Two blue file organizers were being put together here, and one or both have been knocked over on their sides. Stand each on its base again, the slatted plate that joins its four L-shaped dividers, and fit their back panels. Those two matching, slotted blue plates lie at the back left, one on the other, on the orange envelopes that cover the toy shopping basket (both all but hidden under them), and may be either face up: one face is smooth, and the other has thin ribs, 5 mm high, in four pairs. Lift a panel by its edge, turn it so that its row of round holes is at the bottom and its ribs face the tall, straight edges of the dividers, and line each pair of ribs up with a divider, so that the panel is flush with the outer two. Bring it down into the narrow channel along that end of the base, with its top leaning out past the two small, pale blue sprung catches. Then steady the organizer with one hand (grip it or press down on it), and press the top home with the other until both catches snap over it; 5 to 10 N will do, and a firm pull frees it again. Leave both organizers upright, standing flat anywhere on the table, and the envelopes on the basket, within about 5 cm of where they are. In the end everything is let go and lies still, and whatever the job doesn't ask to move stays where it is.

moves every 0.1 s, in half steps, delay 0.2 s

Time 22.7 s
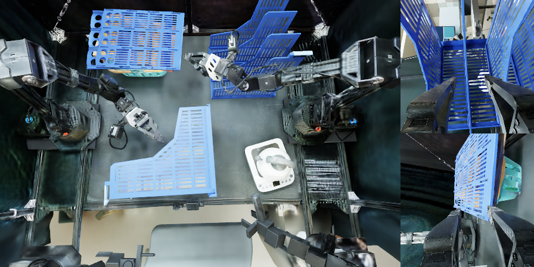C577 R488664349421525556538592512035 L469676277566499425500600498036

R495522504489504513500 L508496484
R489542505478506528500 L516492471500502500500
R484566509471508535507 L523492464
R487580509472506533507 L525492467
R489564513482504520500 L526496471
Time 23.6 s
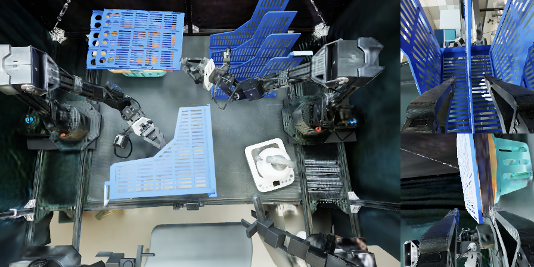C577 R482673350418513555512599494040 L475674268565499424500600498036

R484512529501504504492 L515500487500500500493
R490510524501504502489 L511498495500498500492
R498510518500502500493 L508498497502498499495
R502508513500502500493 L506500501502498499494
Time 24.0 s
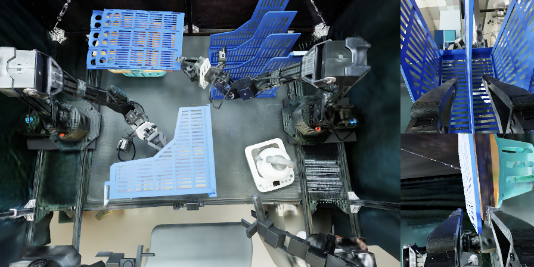C577 R478674353418510556509599495028 L477674265564498424500600498028

R503508515 L504498502
R503510515497504500493 L504498502500498500494
R505508514497504500495 L504500502
R505508511497502500480 L504498499502500499480
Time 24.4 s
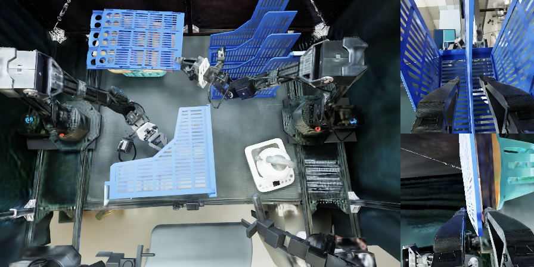C577 R478674353417510556509600496020 L478675265565499424500600498021

R503508508497502500482 L502498499502500499482
R503508508499502498493 L500498500500500500494
R504508505499502498493
R504508505499502498493
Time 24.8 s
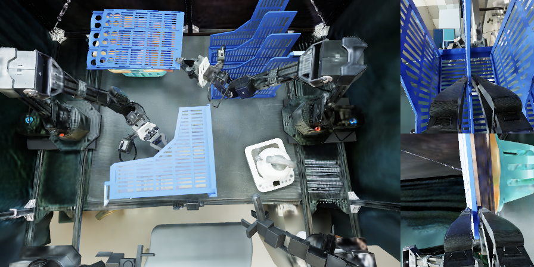C577 R478674354418510556509600495007 L478675265565499424500600498003

R504506505
R502506503
R503504500
R503504500
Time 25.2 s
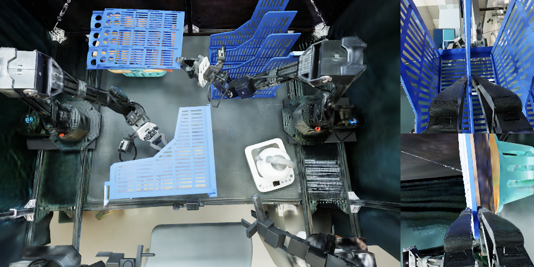C577 R478674354418510556509600495007 L478675265565499424500600498003

R502504499
hold
R507498485500504500493
R513492473501508502493
R518492457501512502493
R523490446502514503493
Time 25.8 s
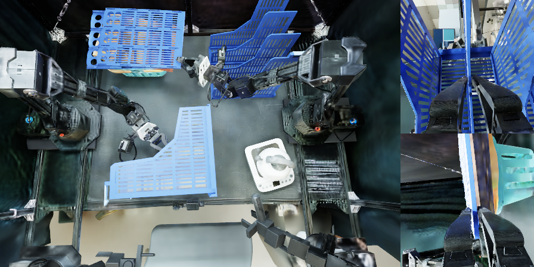C577 R479675354420510559509599495007 L478675265565499424500600498003

R524488441502514503493
R524486441504512502493
R516488457504506502493
R508488474
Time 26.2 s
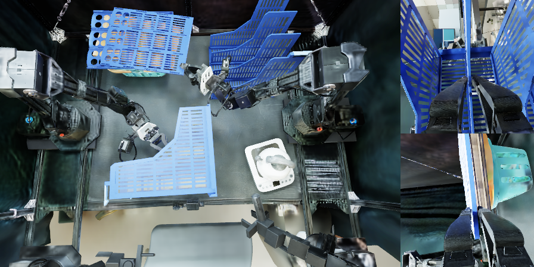C577 R483675347426509567507600494007 L478675265565499424500600498003

R503492488503500500527
R503498490503498500527
R500494490503498500521
R500496490
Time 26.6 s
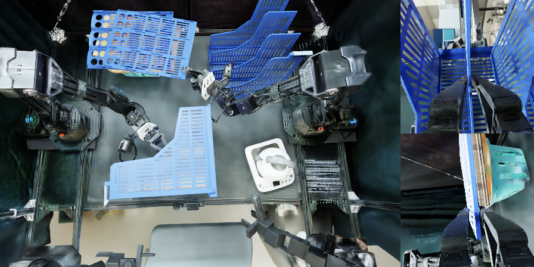C577 R484674345428509569507600494030 L478675265565499424500600498003

R499496488
R499494488
R499494488
R499494488
R499494488
R500496493
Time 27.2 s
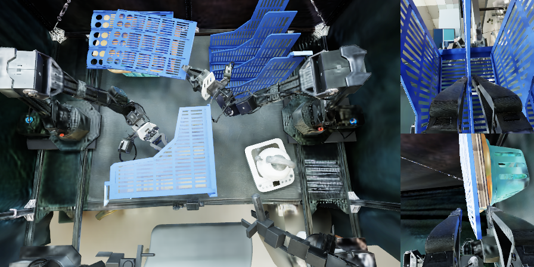C577 R484674345428509568507600494033 L478675265565499424500600498003

R499496496
hold
hold
hold
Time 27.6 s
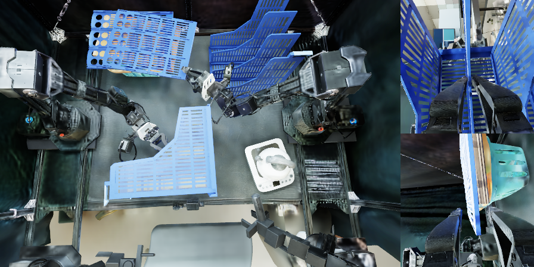C577 R484674344427508568507600495033 L478674265565499424500600498003

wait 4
R492500513502486503500
R485502528505472506500
R486504545506468508500
R487508551506468505500
R486514535503480500495
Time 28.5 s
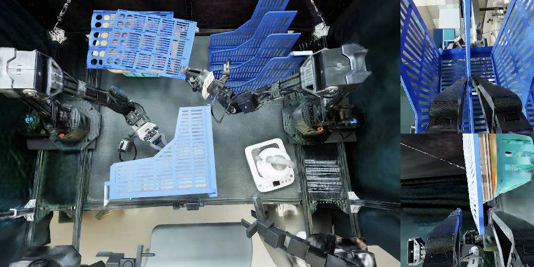C577 R481673346418503557502600498033 L478674265565499424500600498003

R485518523500490497495
R488516511499498498492
R489506513498500501495
R492502513498502501494
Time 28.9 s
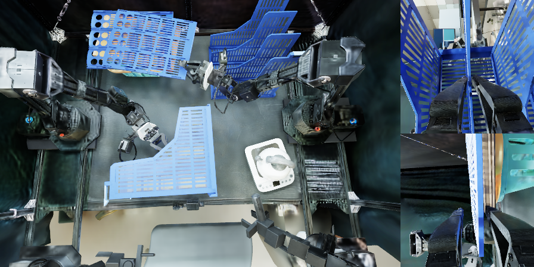C577 R480674349413502549503600501027 L478674265565499424500600498003

R493498515
R496498515498504501494
R496498515498504501495
R496498515498504501480
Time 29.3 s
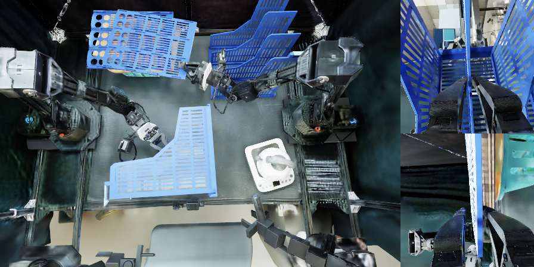C577 R479674348412502548503600501020 L478674265565499424500600498003

R496498515498502501482
R496496515498502501493
R499504513
R501506512
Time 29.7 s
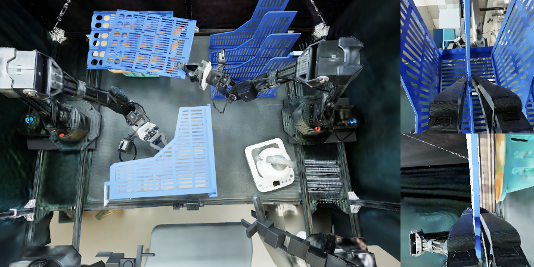C577 R479673349413501548502600500003 L478674265565499424500600498003

R501504509
R502506506
R501506502
R500506500
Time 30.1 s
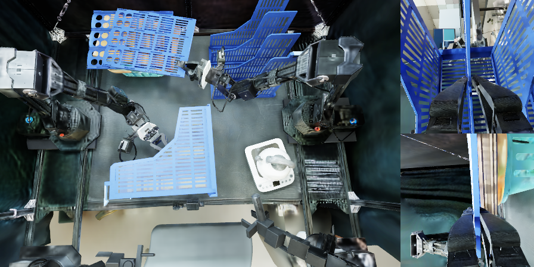C577 R478673350413501549501600500002 L478674265565499424500600498003

R503506500
R503506500
R500504500
hold
R503504500
R500480500 L500484500
R500458500 L500464500
R501440502 L500452500
R499424498 L500448500
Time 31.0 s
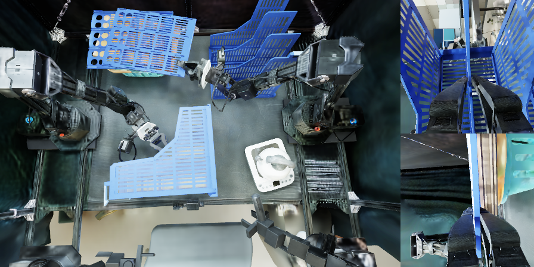C577 R479672350413503549503600499002 L478672265565499424499600498003

R499436498 L503460500
R496448498503500508498 L506476501
R495458496504500509498 L508486501
R494462495504500509498 L508488501
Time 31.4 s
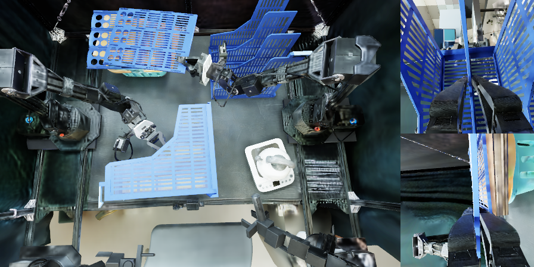C577 R479668351414507550506600498002 L477668265565500424498600498003

R494460495504498509498 L508486501
R494462492504498509498 L507488503
R494466492504498509498 L507490503
R495478494504498505498 L504494502
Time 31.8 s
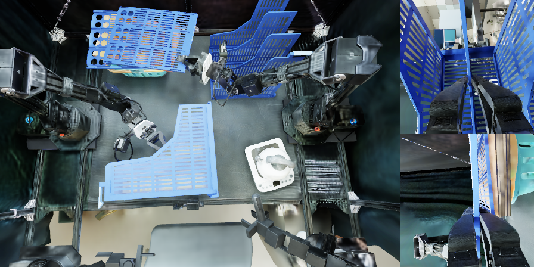C577 R479666351414505550505600498002 L477667265565500424499600498003

R495488494 L501496502
R497494492
R498500494
R499500496
